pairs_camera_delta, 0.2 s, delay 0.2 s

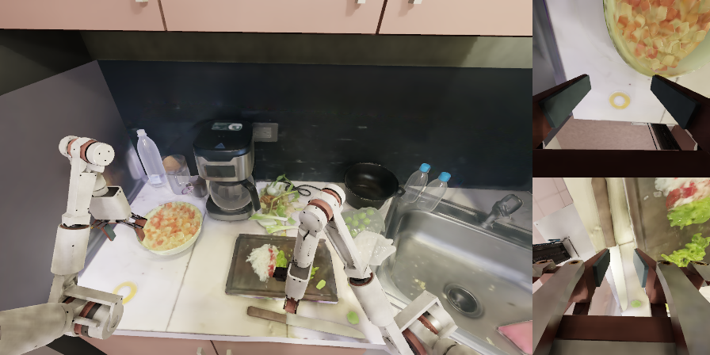R 66 316 586, -4 78 63, 33 -58 74, 34. L -410 182 679, -2 78 63, 100 1 2, 78. Base. Camera 843, 0 -77 -64

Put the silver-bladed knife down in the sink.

R: position x=-30 y=+9 z=-14 rotation rx=+0.6 ry=-5.2 rz=-6.3 grip=-1 | L: position x=+0 y=+0 z=+0 | base forward=+0 left=+0 turn_left=+0.0
